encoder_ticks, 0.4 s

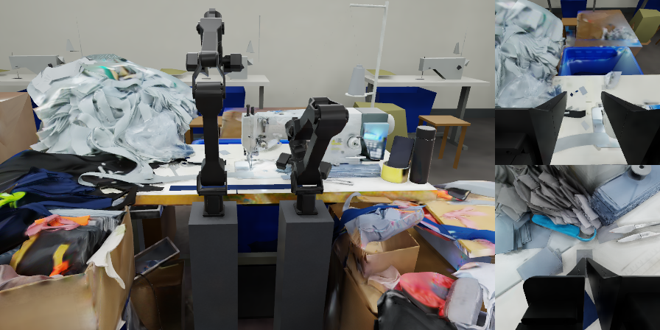R joints 3 56 18 -25 19 33, 209 -183 16, 45 -30 -84, -56 -83 -1, 2. L joints 0 78 101 -63 0 0, 352 139 362, 77 0 -64, -1 -100 0, 48. Camera -944 91 525, 93 -5 -37, -5 -100 1
2084,2682,2252,1763,2265,2425,2,2042,2933,3196,1337,2046,2052,48

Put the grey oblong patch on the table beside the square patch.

2051,2684,2326,1670,2230,2398,36,2042,2933,3196,1337,2046,2052,48
